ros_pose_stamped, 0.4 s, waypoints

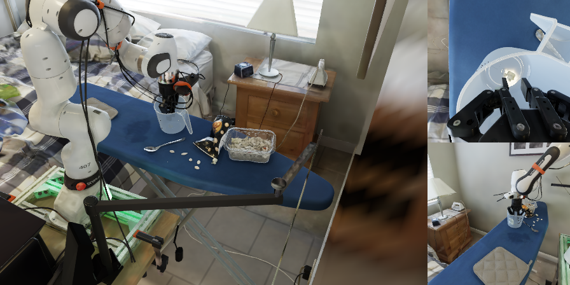R 417 -101 55, -1 0 -100, -100 -5 1, 27. Camera -690 -792 914, 72 32 -61, 41 -91 0
pose: {position: {x: 0.4171, y: -0.1007, z: 0.0545}, orientation: {x: 0.723, y: -0.691, z: -0.003, w: 0.003}}
gripper: {position: 0.0273}

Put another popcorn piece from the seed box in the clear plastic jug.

pose: {position: {x: 0.4171, y: -0.1035, z: 0.1320}, orientation: {x: 0.723, y: -0.690, z: -0.003, w: 0.004}}
gripper: {position: 0.0267}
